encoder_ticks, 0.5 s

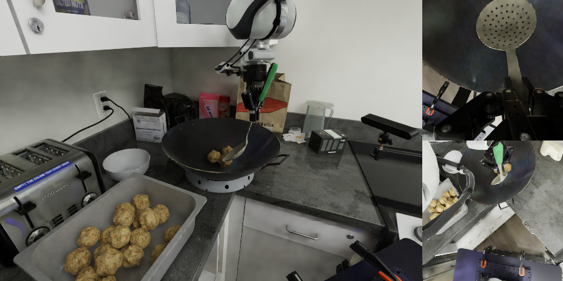R joints -15 16 11 -106 -2 108 148, 561 -52 251, -21 5 -98, 43 -89 -14, 17. Camera 47 362 492, 80 -39 -46, -44 -90 1
1873,2226,2168,847,2024,3280,3732,17

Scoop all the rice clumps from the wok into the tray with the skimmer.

1935,2247,2094,797,1970,3376,3745,0
